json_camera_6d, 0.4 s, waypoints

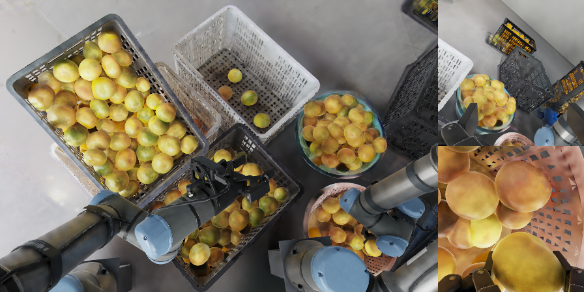R 586 386 1170, 1 66 75, 64 57 -51, 61. L 96 44 743, 74 -44 51, 65 29 -70, 88. Camera 1332, 6 -30 -95
{"right": {"position": [0.586, 0.386, 1.170], "rotation": [0.765, -0.484, 0.425, 0.644, 0.569, -0.511], "gripper": 0.061}, "left": {"position": [0.096, 0.044, 0.743], "rotation": [-0.157, -0.849, -0.505, 0.655, 0.293, -0.697], "gripper": 0.088}}

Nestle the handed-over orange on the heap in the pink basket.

{"right": {"position": [0.586, 0.391, 1.169], "rotation": [0.766, -0.479, 0.427, 0.642, 0.568, -0.515], "gripper": 0.021}, "left": {"position": [0.092, 0.037, 0.747], "rotation": [-0.168, -0.849, -0.502, 0.673, 0.273, -0.688], "gripper": 0.087}}
